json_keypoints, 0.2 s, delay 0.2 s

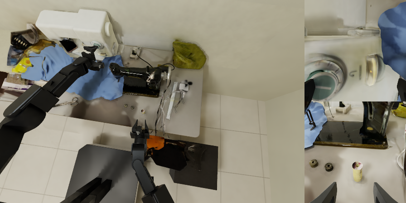R 418 -299 92, 93 12 -34, 12 -99 -1, 43. L 780 34 146, 86 -23 -46, -47 -2 -88, 99. Camera 328 -378 891, 27 4 -96, 15 -99 0
{"right": {"points": [306.2, -313.0, 132.2, 414.4, -267.5, 91.9, 422.2, -330.1, 91.4]}, "left": {"points": [676.6, 61.7, 201.1, 751.4, 32.5, 94.0, 807.7, 34.9, 198.6]}}

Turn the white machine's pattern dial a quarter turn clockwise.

{"right": {"points": [306.1, -312.8, 132.0, 414.2, -266.9, 91.7, 422.1, -330.3, 91.3]}, "left": {"points": [678.6, 61.1, 204.4, 755.3, 40.4, 96.3, 809.4, 31.4, 202.9]}}
